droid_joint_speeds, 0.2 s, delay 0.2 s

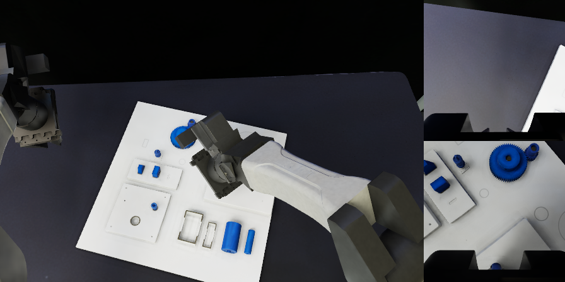R joints 33 105 69 -29 0 0, 322 -42 40, 34 22 -91, 54 -84 0, 13. L joints 6 108 94 -52 0 0, 411 295 137, 41 5 -91, 11 -99 0, 24. Camera 2 10 820, 49 -5 -87, -9 -100 0

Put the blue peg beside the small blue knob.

[0.25, 0.09, 0.52, -0.50, 0.03, 0.03, 1.00, 0.00, 0.00, 0.00, 0.00, 0.00, 0.00, 0.68]
